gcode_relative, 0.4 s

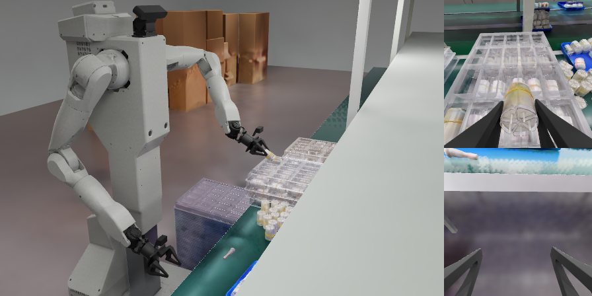R 347 -262 -53, 92 -3 -39, -3 -100 1, 89. L 485 432 224, 91 -6 -41, -7 -100 -2, 40. Base. Camera 1109 -1408 955, -40 85 -34, 90 43 0

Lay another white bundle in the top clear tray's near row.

T1 G91 G1 X0.0 Y0.0 Z0.0 A0.0 B0.0 C0.0 S89.3
T2 G91 G1 X-3.2 Y46.3 Z1.5 A-1.0 B-5.7 C0.9 S27.8
